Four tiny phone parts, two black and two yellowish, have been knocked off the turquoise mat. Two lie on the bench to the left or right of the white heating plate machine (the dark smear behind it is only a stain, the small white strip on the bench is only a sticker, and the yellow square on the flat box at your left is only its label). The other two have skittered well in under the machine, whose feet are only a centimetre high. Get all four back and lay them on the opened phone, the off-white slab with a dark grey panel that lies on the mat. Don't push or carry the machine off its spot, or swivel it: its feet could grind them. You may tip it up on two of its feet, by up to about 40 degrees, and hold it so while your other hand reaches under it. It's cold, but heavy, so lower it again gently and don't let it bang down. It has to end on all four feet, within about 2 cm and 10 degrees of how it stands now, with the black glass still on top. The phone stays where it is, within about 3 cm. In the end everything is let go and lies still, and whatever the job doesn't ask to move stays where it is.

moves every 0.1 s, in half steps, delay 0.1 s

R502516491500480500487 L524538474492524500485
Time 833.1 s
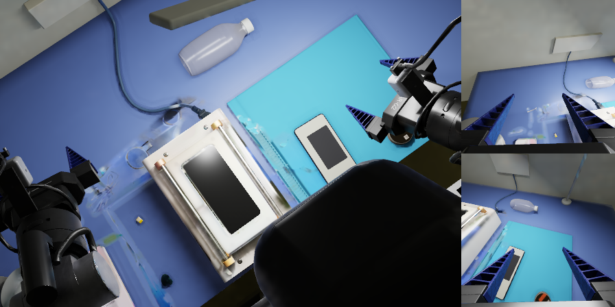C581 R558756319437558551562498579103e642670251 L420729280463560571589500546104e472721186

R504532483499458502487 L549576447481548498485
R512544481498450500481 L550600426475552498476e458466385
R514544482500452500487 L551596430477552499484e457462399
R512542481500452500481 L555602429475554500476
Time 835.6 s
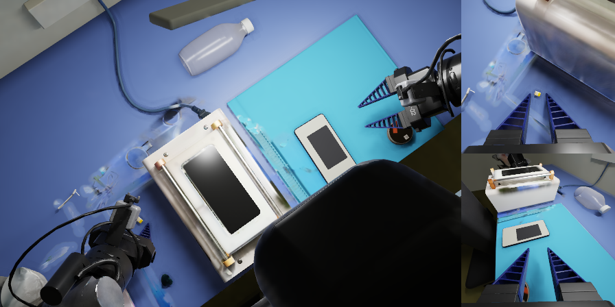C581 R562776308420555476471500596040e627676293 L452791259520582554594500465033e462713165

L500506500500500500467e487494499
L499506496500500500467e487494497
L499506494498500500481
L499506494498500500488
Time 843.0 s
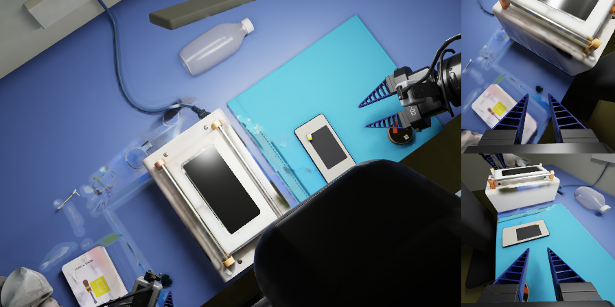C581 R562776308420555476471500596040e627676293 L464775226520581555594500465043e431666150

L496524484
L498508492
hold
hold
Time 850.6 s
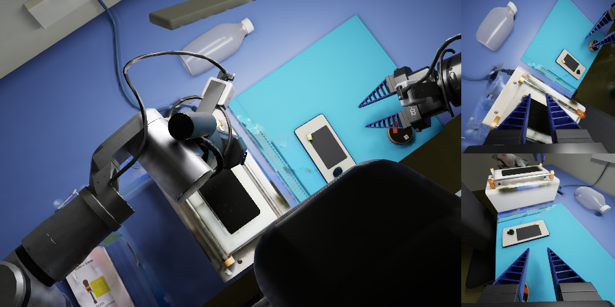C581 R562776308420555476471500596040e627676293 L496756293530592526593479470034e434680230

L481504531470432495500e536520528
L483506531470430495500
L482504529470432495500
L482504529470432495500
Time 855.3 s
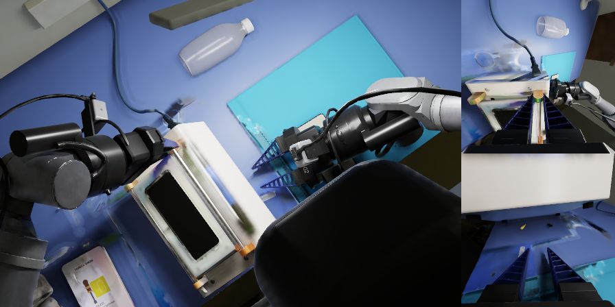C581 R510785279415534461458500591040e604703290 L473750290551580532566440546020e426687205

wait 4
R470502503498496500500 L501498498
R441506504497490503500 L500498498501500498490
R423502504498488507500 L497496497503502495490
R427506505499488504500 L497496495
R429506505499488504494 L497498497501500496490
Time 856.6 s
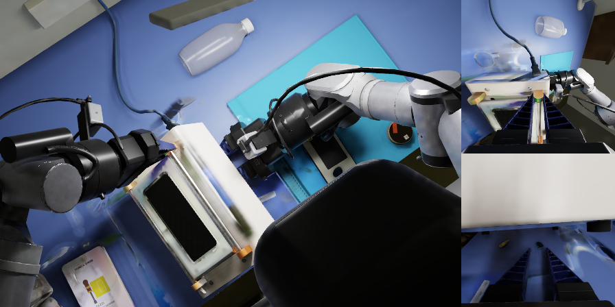C581 R487787280419529449447500584034e576709292 L472750289553578534564437545020e426687204

R496500501
R500498498
hold
hold
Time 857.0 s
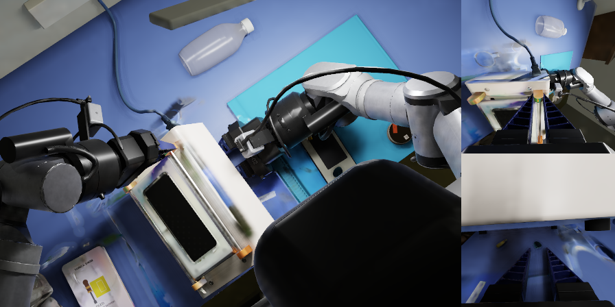C581 R486788280419529449447501585034e574710292 L472750289553578534564437545020e426687204

hold
hold
R487506491
R475514481
R473514482
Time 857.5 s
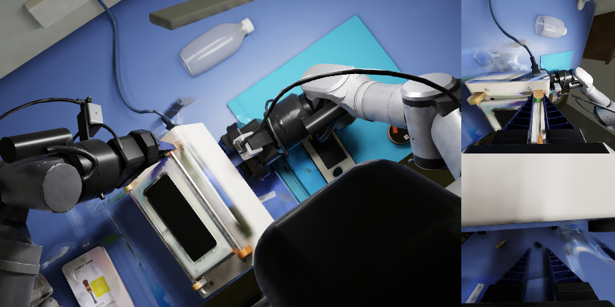C581 R485788279419529449447500585034e573710292 L472750289553578533564437545020e426687204

R479514489
R489512497e457504484
R494508499e459502485
R500506502500498500465e471500491
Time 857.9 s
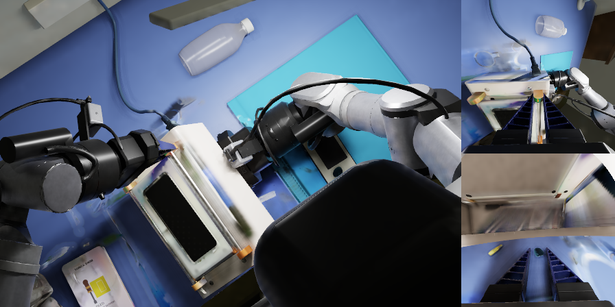C581 R481791276419528449446500584034e565711288 L472750289553578533564437545020e426687204

R500504502500498500465e480500493
R501504504502500500479
R501504506502502500485e507500502
R503504503501502498485
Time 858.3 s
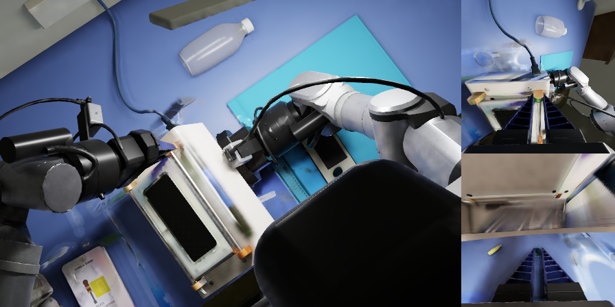C581 R480791276419528448446500584015e561711286 L472750289553578533564437545020e426687204

R502504500500500498485
Re495500497
R500504502
R503504503
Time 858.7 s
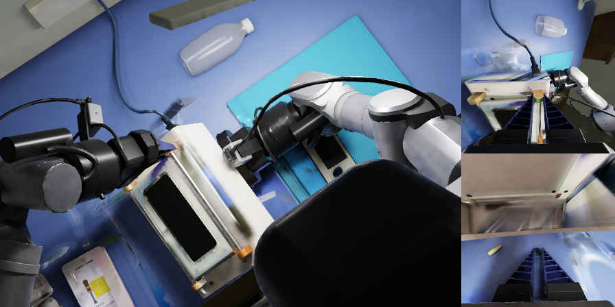C581 R480791276419528448446501584015e561711286 L472750289553578533564437545020e426687204

R503504503
R503502503
R502502501
R502502501
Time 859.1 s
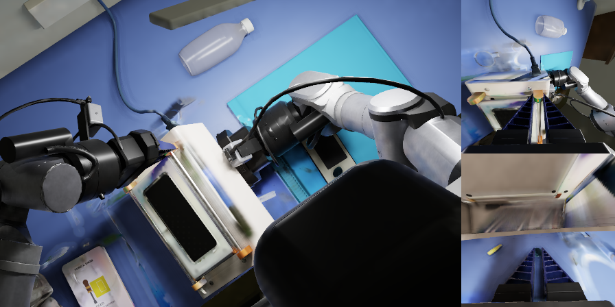C581 R480791276419528448446500584015e562711287 L472750289553578533564437545020e426687204

hold
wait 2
R514490509
R527478516
R554466528
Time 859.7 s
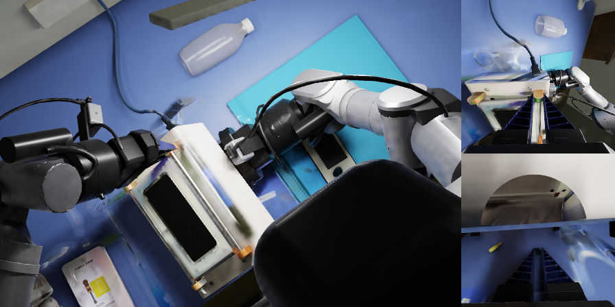C581 R483791278419530449446501584015e567710289 L472750289553578533564437545020e426687204

R570458533499500502490
R594468541501508498490
R603472533501514498490
R613476524501516496490
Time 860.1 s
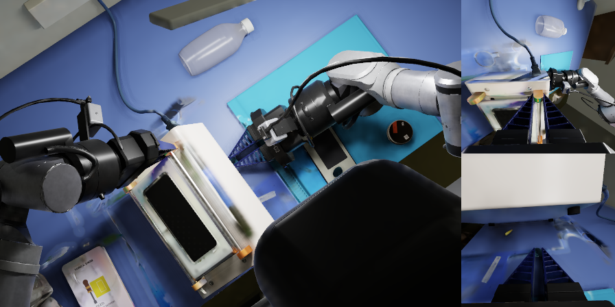C581 R500785287418532452450500586015e588705295 L472750289553578533564437545020e426687204

R615478524502518493490
R615480526502520491490
R615480524502520493490
R607486524502518493490
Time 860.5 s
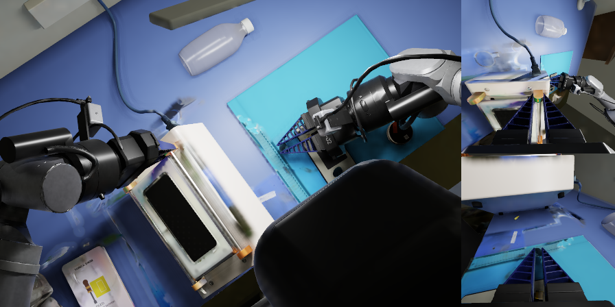C581 R524783294415538465462500593015e610696294 L472750289553578533564437545020e426687204

R600494521501516494490
R567510515500510498490
R546526512
R518520508
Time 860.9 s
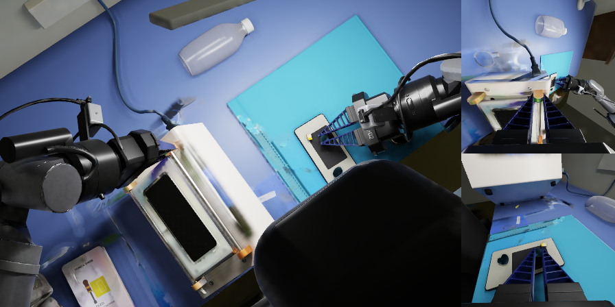C581 R543785298413542473471501596015e619692290 L472750289553578533564437545020e426687204

R506512507
R494502501500500502514
R496498499500500502512
R496498499500500500510
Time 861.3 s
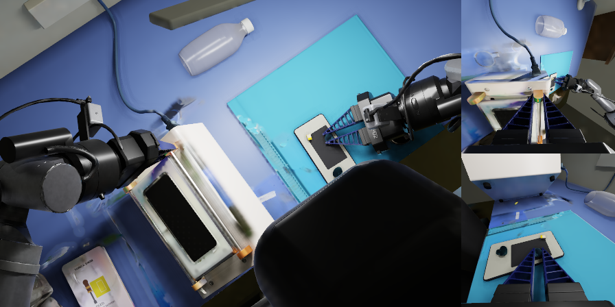C581 R545787299413542474471500596021e616695289 L472750289553578533564437545020e426687204

R498498499
R497496497
R497496497
R497498497
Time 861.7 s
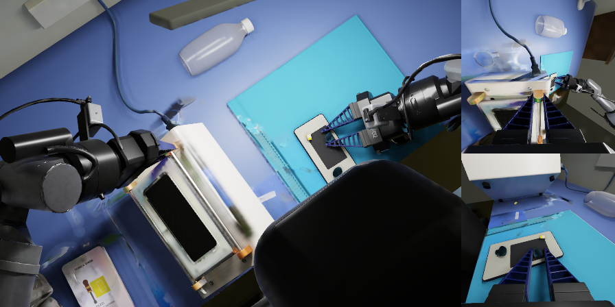C581 R545787299413542474471500596026e617694289 L472750289553578533564437545020e426687204

R498498499
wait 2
R497474497500498502500
R498448492
R465460465498490507500
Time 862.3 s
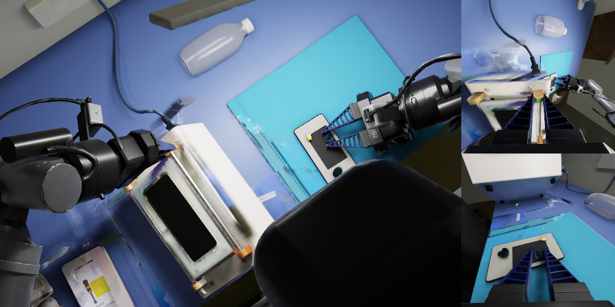C581 R545784298413542473471500596026e618693289 L472750289553578533564437545020e426687204

R429484435494480510500
R407498422495476512505
R405500422497478511505
R405502420495478512506
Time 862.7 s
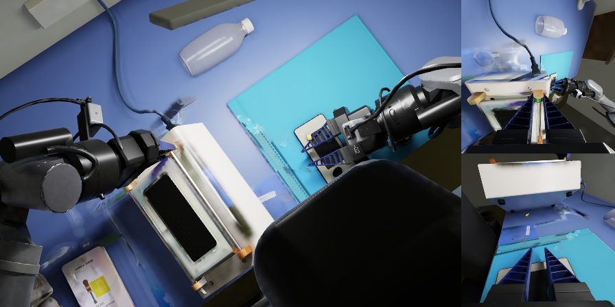C581 R531781286415536461458501591029e615694291 L472750289553578533564437545020e426687204

R405502422495478512500
R411510431498482509500
R417514438499488506500
R421518445499494502500
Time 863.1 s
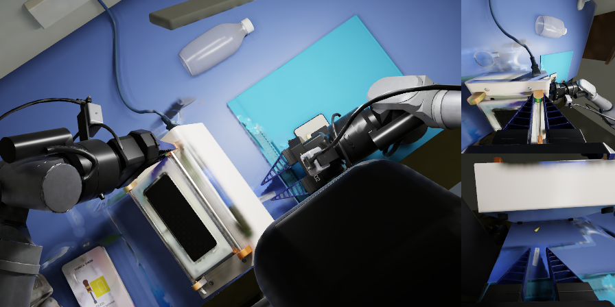C581 R515782271419529449447500585034e605702291 L472750289553578533564437545020e426687204

R424520450
R445516466
R466512479
R486508495
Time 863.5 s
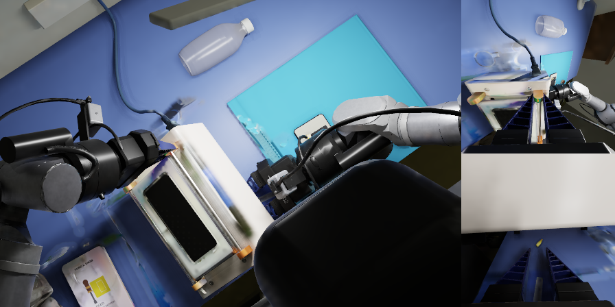C581 R499786260420528447445501583034e595709288 L472750289553578533564437545020e426687204

R494502499
R499500504
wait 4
R486508493
R473518482
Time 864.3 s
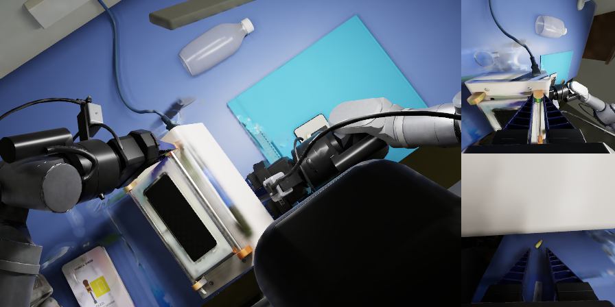C581 R498787260420528447445500583034e593710288 L472750289553578533564437545020e426687204

R473518480
R480516486
R488512495
R495510497
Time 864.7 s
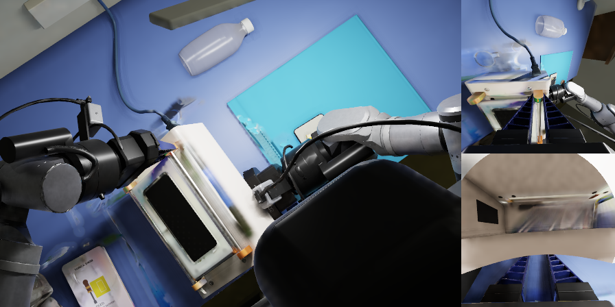C581 R493789257420528447445501583034e588712285 L472750289553578533564437545020e426687204

R500506500500498500466
R500502500500498502466
R498500500500500502479
R500500498500502500493
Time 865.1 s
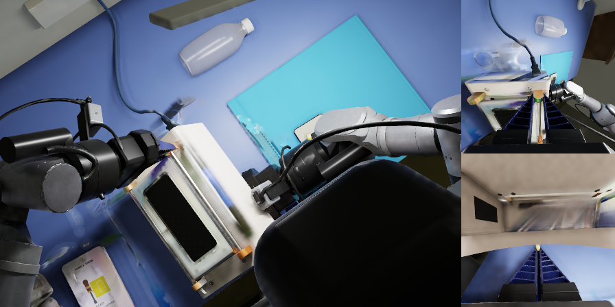C581 R493791256420528446444500583007e586713285 L472750289553578533564437545020e426687204

R500500498500500500493
R500500498500500500493
hold
hold
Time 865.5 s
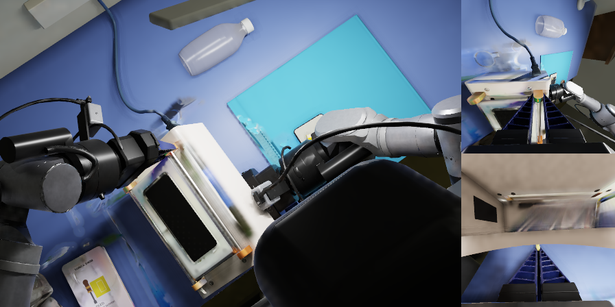C581 R493791256420528447444500583007e586713285 L472750289553578533564437545020e426687204

hold
hold
R517492510
R532484521
R556472538
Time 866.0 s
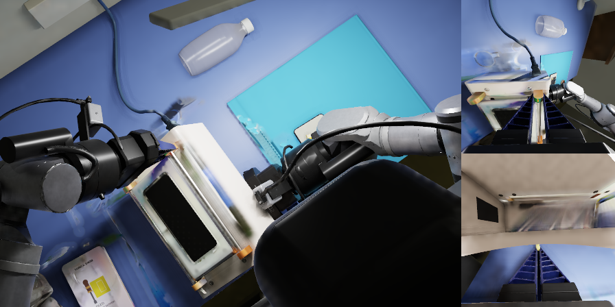C581 R495790258420528447444500583007e589711286 L472750289553578533564437545020e426687204

R568460545
R585468554501508496493
R592474556501512496493
R602482558502516493493
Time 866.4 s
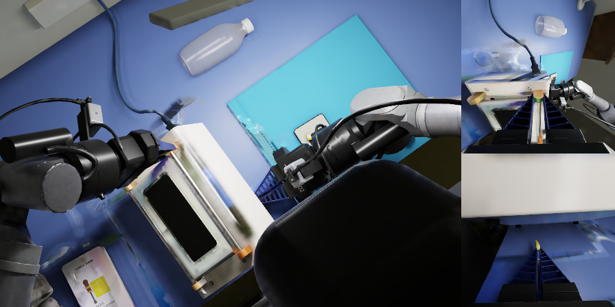C581 R510784268419530449447500585007e602704290 L472750289553578533564437545020e426687204

R605488561504520491493
R609490560505520488493
R609490560506520490493
R598496557504518493493
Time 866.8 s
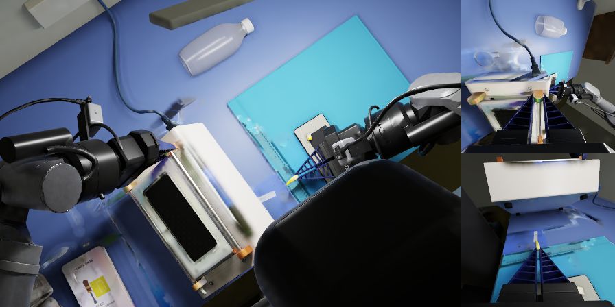C581 R532781280415537462459501591007e617694289 L472750289553578533564437545020e426687204

R590504550502516493493
R567520539503510495493
R548534528
R522528515
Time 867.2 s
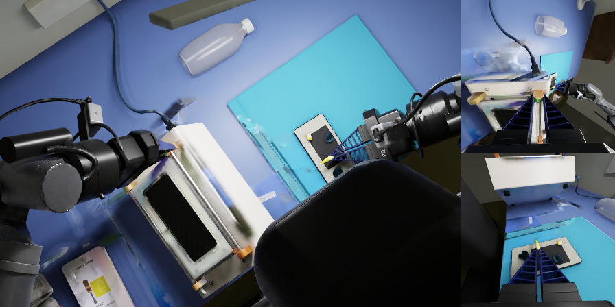C581 R547782288414540470467500594007e623690286 L472750289553578533564437545020e426687204

R511520512
R501508504500500500517
R500504502500500498517
R500500500500500500514
